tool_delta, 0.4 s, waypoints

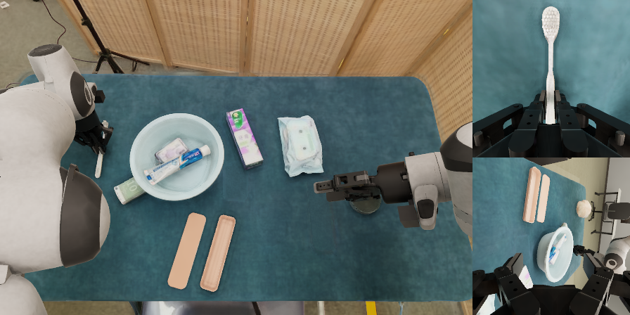R 193 610 161, -84 54 0, -54 -84 0, 76. L -405 840 357, 1 95 -30, 100 0 3, 10. Camera 862, 1 93 36, 100 -1 0

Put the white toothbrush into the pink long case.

R500500500500500500499 L471506411500500500491
